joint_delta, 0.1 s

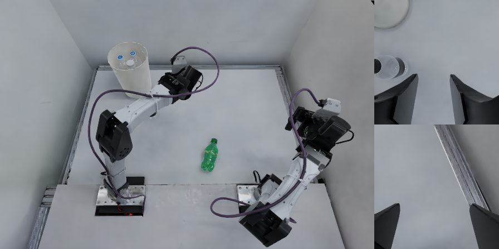R joints -43 40 44 -29 -24 -7, 232 -429 264, 88 -26 -39, -30 -95 -5, 88. L joints -42 110 102 -44 -44 -36, 417 70 233, 78 22 -58, 21 -97 -9, 42. Camera -160 18 956, 48 0 -88, 0 -100 0

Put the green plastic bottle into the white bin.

R500500500500500500501 L459476459491544474500
